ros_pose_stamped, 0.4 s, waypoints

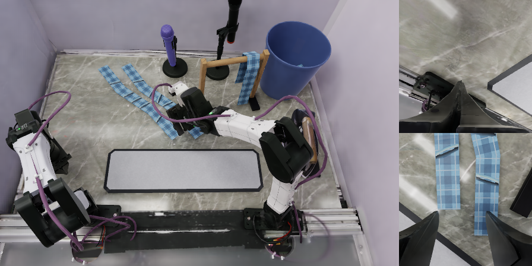R 334 15 85, 54 48 -69, 66 -75 0, 66. L 125 389 92, 11 11 -99, 69 -72 0, 0. Camera -217 -6 980, 49 -4 -87, 1 -100 6
right_pose: {position: {x: 0.3336, y: 0.0152, z: 0.0849}, orientation: {x: -0.860, y: -0.325, z: -0.367, w: 0.140}}
right_gripper: {position: 0.0657}
left_pose: {position: {x: 0.1255, y: 0.3893, z: 0.0921}, orientation: {x: -0.925, y: -0.371, z: -0.074, w: 0.030}}
left_gripper: {position: 0.0000}

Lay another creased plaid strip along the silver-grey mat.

right_pose: {position: {x: 0.3252, y: 0.0470, z: 0.0313}, orientation: {x: -0.864, y: -0.330, z: -0.355, w: 0.138}}
right_gripper: {position: 0.0660}
left_pose: {position: {x: 0.1253, y: 0.3892, z: 0.0921}, orientation: {x: -0.925, y: -0.371, z: -0.073, w: 0.030}}
